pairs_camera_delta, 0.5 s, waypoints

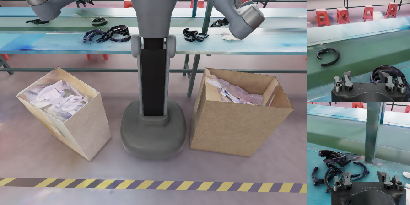R 455 -568 1189, -27 -14 95, 94 -24 24, 63. L -447 -683 1099, 33 -13 93, 92 25 -29, 65. Camera 554, 0 -71 -71

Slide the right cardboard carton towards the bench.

R: position x=-7 y=+24 z=-17 rotation rx=-0.1 ry=+1.6 rz=+1.4 grip=-18 | L: position x=-6 y=+30 z=-5 rotation rx=-1.1 ry=-0.4 rz=-0.3 grip=-5
